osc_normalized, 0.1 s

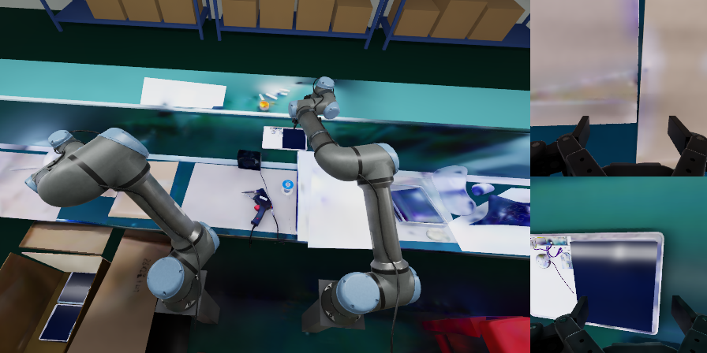R 849 -160 62, -1 23 -97, 1 -97 -23, 87. L 413 745 52, -4 -14 -99, 3 -99 14, 84. Camera -186 -10 1079, 57 2 -82, 7 -100 2

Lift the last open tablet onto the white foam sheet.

[0.000, 0.000, 0.000, 0.000, 0.000, 0.000, -1.00, -0.005, 0.003, -0.001, 0.000, 0.000, 0.000, -0.92]
